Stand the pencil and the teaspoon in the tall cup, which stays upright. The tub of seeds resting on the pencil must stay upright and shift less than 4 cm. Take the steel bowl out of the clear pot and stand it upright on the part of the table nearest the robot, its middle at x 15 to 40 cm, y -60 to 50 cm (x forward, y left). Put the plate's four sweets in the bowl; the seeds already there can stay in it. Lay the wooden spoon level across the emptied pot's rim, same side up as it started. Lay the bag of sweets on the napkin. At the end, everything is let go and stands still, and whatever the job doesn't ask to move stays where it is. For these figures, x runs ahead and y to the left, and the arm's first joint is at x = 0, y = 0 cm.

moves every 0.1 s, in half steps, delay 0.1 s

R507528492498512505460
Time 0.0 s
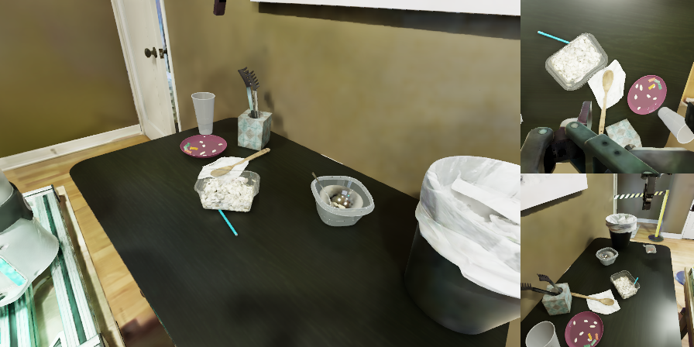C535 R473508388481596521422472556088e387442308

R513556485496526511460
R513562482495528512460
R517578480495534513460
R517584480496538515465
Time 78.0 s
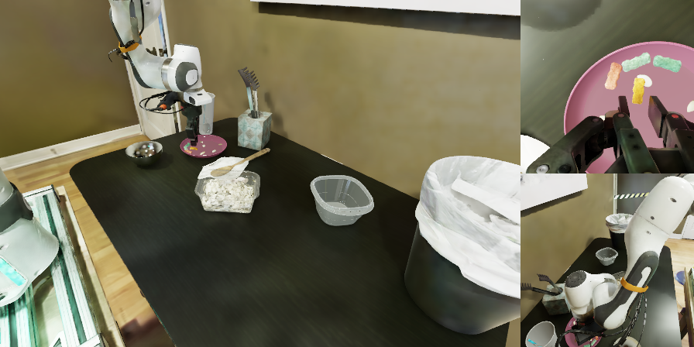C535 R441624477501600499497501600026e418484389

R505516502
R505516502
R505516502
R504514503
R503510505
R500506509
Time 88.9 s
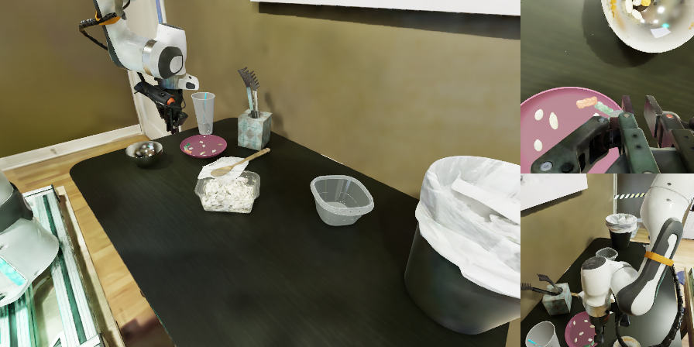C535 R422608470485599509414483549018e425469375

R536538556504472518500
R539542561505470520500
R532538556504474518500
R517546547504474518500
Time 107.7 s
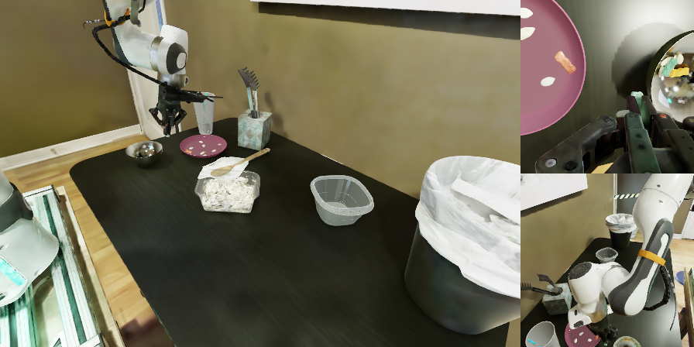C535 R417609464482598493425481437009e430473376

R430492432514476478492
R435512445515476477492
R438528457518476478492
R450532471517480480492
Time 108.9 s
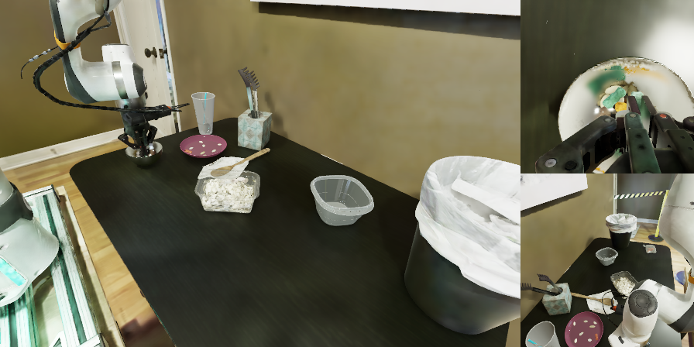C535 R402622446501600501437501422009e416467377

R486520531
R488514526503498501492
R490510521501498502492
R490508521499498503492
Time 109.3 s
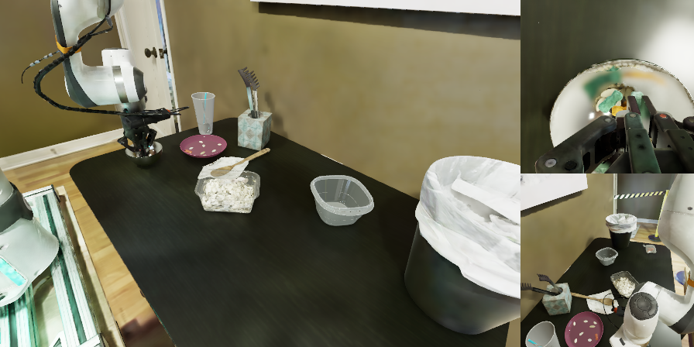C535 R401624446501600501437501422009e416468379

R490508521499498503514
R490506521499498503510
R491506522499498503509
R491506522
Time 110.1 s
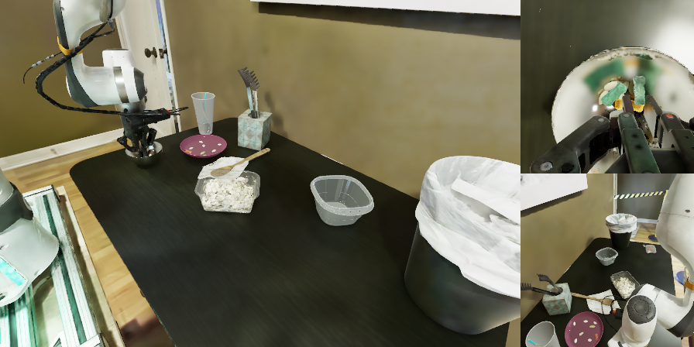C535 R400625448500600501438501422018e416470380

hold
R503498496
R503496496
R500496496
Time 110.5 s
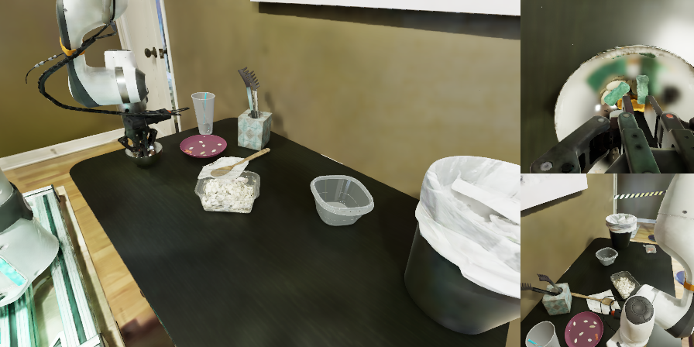C535 R400626449499600500438500422018e417471380

R498498496
R498498496
R498498496
R498498496
R500498496
R500452496498496501500
R500406496496490500500
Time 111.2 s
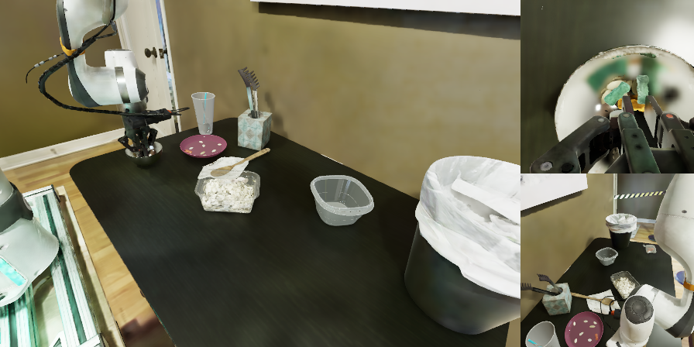C535 R400626448499600500438500421018e417470379

R530384516492480502500
R565378532490474503500
R589408545492472502500
R596444555492474502500
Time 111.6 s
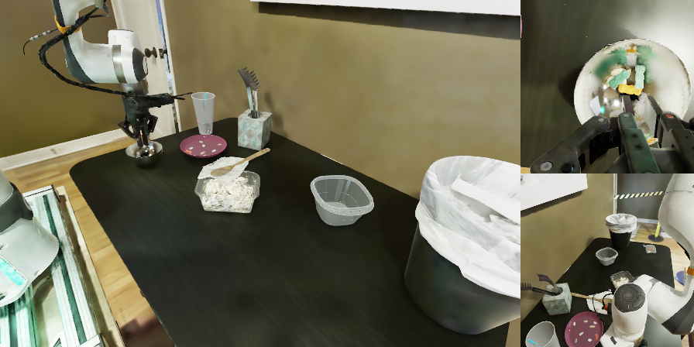C535 R403612451497600495446494416018e419465374

R589474558493478504500
R554494547494486505500
R548514552495486507500
R551528557495484507500
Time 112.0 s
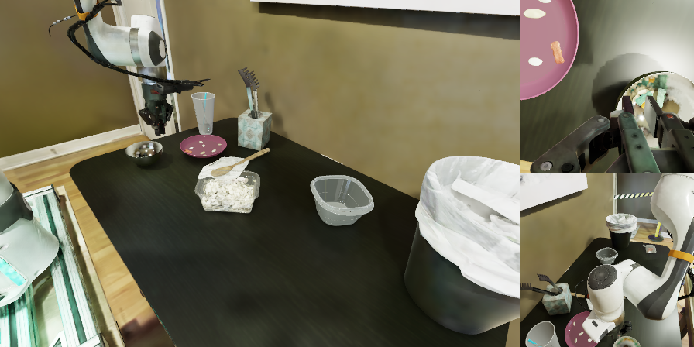C535 R416605457498600491456491411018e423465372

R564534566494482505500
R555532557496486504500
R561542559496486504500
R566552561496486502500
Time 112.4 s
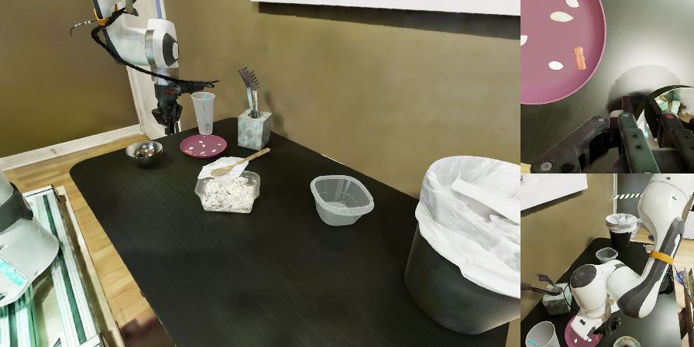C535 R423607462495599487464486408018e427472376

R572558565496484502500
R564554557497486499500
R554562547496486497500
R542566535496486496500
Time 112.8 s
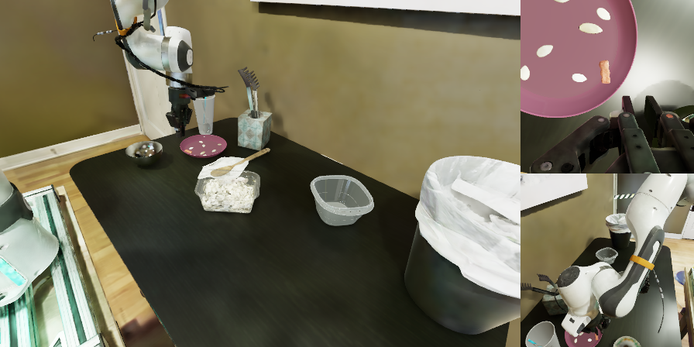C535 R430612468492599485471483406018e431480380

R537564529495486494500
R533560526496486493500
R531552522498488492500
R530544521498490492500
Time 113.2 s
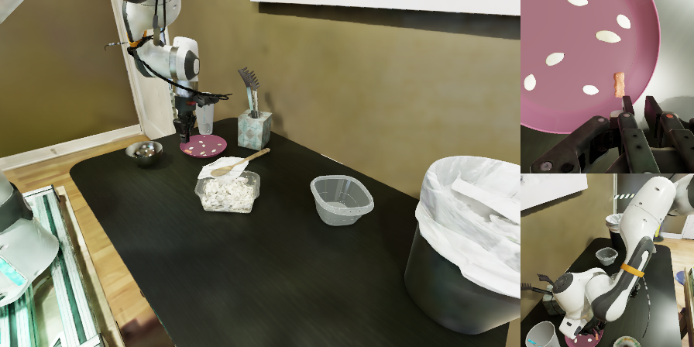C535 R433620470492598482478481404018e433487384

R529538519498492492500
R529534517498492492500
R528528515498494492500
R523522506496496491500
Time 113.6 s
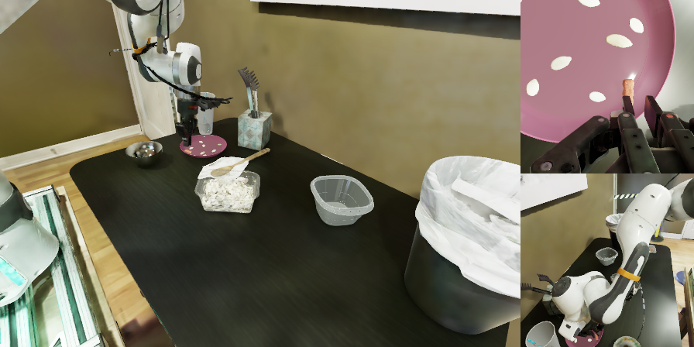C535 R434623472491598481481480404018e434491385

R520516499496498491500
R519512497496498491500
R519512502496498491500
R520512504497498490500
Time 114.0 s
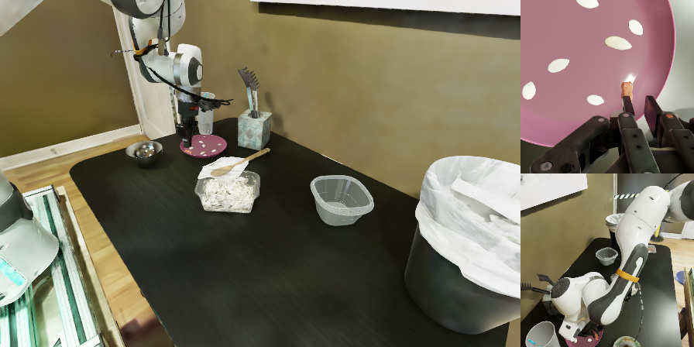C535 R434624471491597479482478404018e434492386

R519512506498498492500
R519514506500498491500
R520514508500498491500
R517512507500498491500
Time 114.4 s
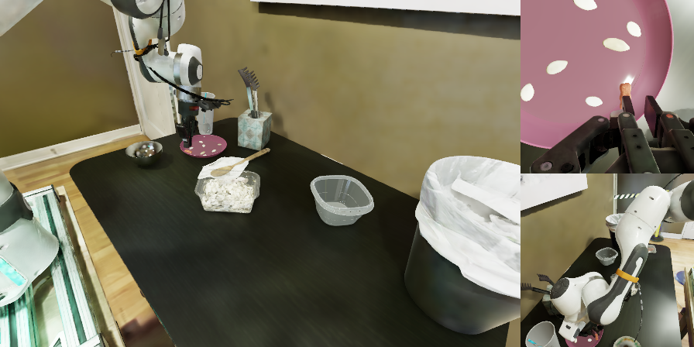C535 R435624470492597478482477404018e433493386

R510510506499500494500
R504506504
R504502503
hold
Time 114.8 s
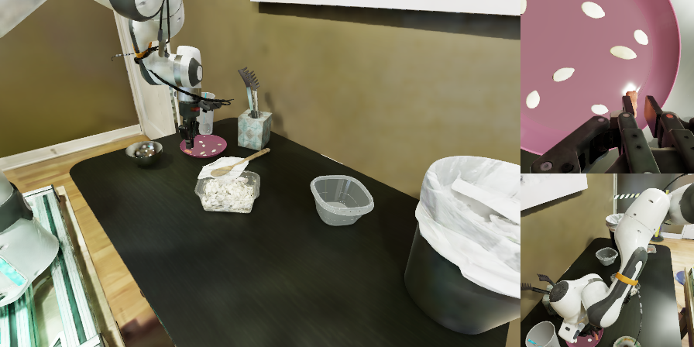C535 R436626471495597478483478404018e432494387

hold
hold
hold
hold
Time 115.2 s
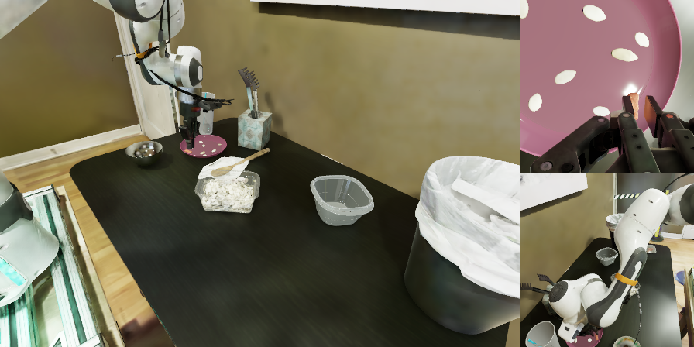C535 R437626472495597478482477404018e432494387

hold
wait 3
R497510504503498501500
R498518505504498500500
R497526508506498499500
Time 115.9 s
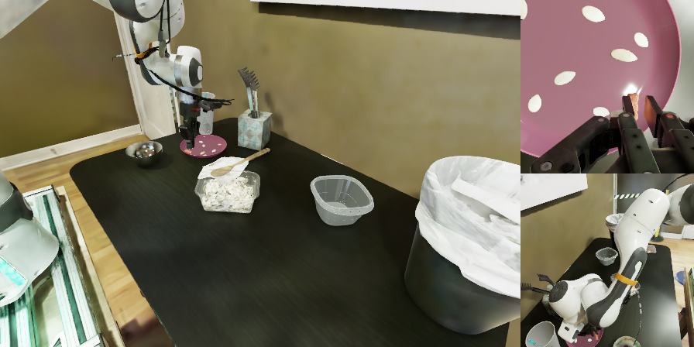C535 R437626471496597478481477404018e432494388

R498524510506498499500
R496524511507500501500
R497524508507500501500
R499522507506500499500
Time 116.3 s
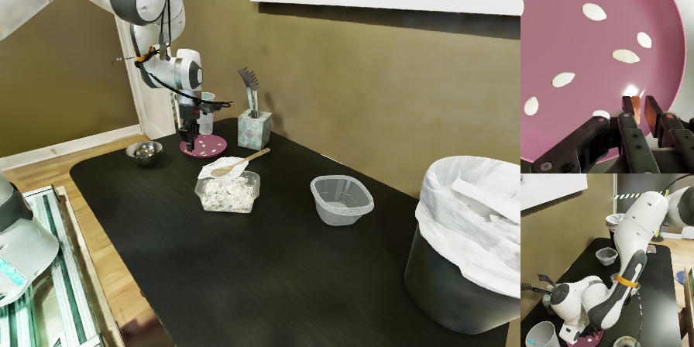C535 R437628471496597478482477404018e433495388

R499516503504500500500
R498510496501500502500
R498506496
R498504496
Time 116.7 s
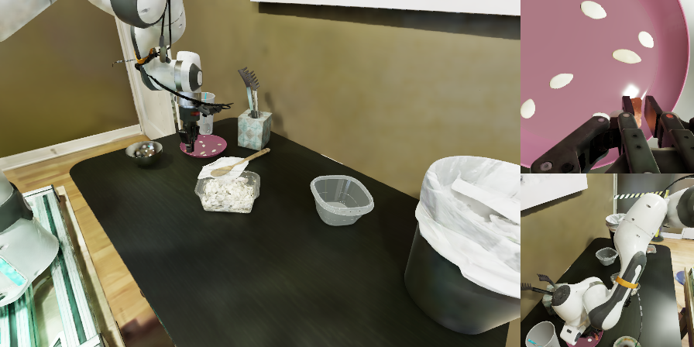C535 R436630471496597478482477404018e433496388

R498504496
R498504496
R498504496
R498504496
R496504497
R497504499
R496502500
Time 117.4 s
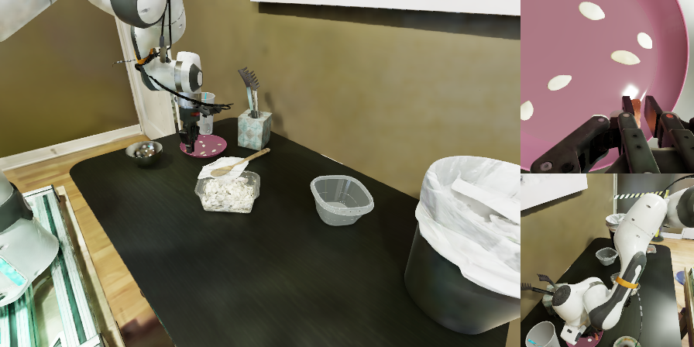C535 R436630470496597478482477404018e433496388

R496502500
R496502500
hold
hold
hold
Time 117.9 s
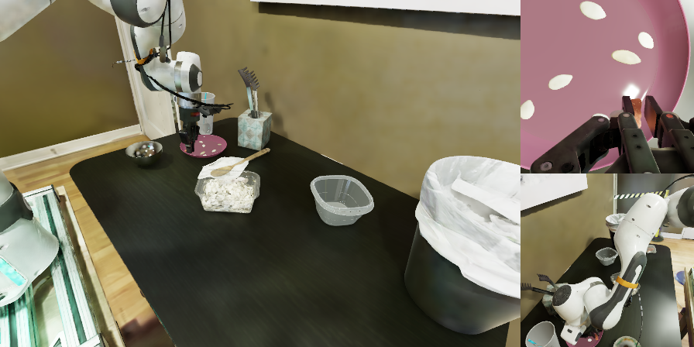C535 R436630471496598478482478404018e433496388

hold
hold
hold
R497502499498498501483
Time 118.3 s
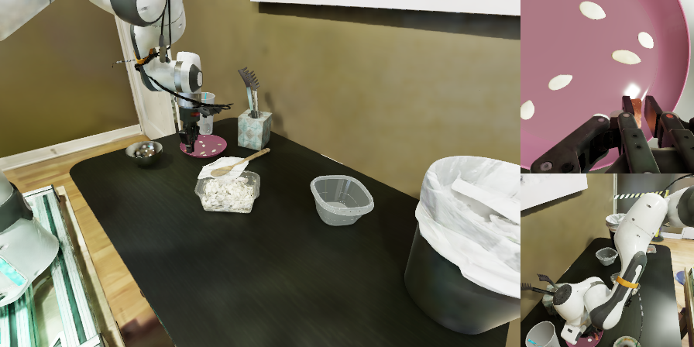C535 R436630471495598479482478404018e433496388

R497502499498498501483
R499502498498498501486
R500500500499500498492
R501500502499500498492
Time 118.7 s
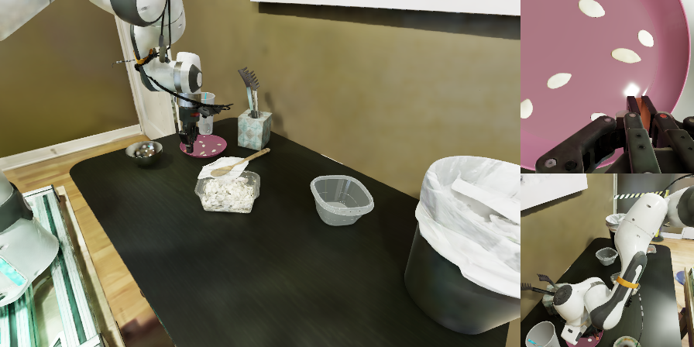C535 R436630470495598479482478404009e433496388

R501500502499500498492
R502474508499504498492
R504448513501510497492
R501426511503524496492
R499404507505538493492
R483402488506548490492
R470406470505552488492
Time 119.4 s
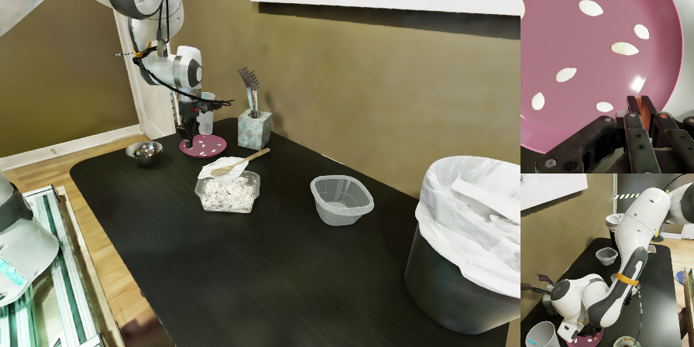C535 R435624473493598481472480406009e432492387

R456414457507554488492
R450422449507554488492
R447428443507554488492
R446430444509554487492
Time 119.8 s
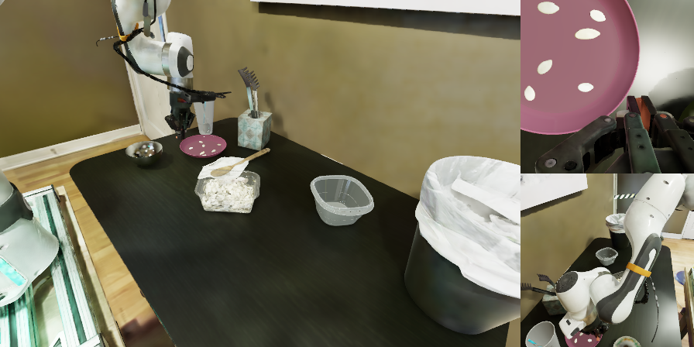C535 R428615469492599486449484416009e428481382

R444438445509556487492
R443446443509556487492
R443460443509554487492
R444470445509554487492
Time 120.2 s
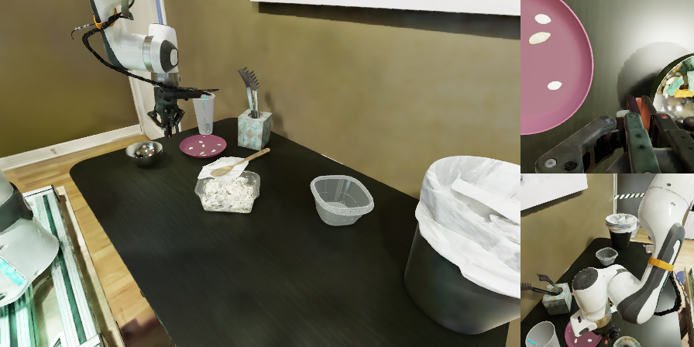C535 R418610463493599491428489432009e423470377

R444484450512554488492
R445494456513554487492
R449512465514550488492
R454524474514546488492
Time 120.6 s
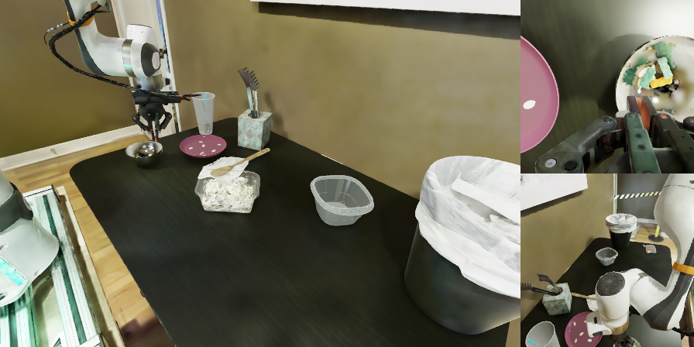C535 R409611456496600497412495452009e417465375

R470536484511532490492
R483538493507518492492
R494536501504508494492
R498536510504504496492
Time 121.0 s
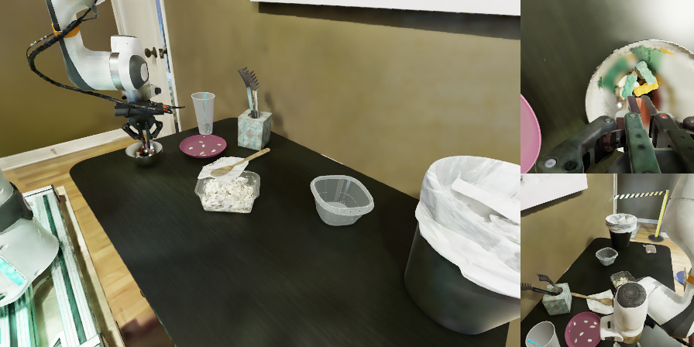C535 R404618451499600501406499467009e412465377

R500532513
R496528515
R495522516
R494518519
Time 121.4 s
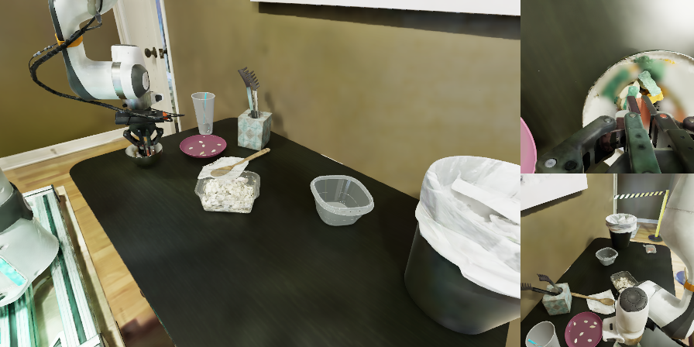C535 R404622450499600502405500468009e411467379

R495512521
R495506516501500497492
R495502512496500497492
R496498511
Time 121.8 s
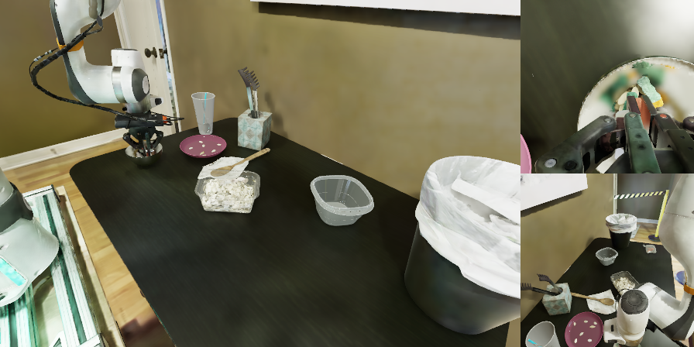C535 R404625449499600502405500468009e411469380

R497498513496500497517
R497498513496500497517
R497496513496500497516
R497496513498500496506
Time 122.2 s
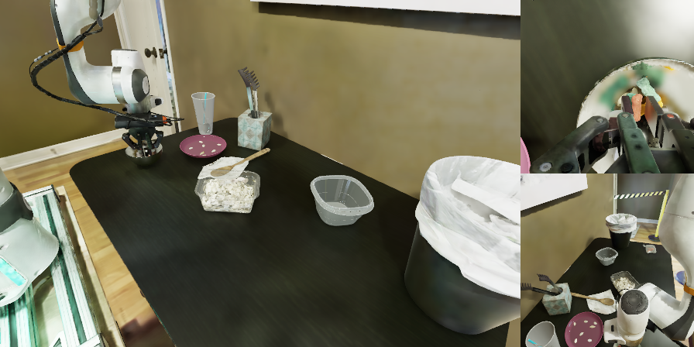C535 R404625449499600502405499468022e411469380

R496496515
R495496513
R496498511
R496500506
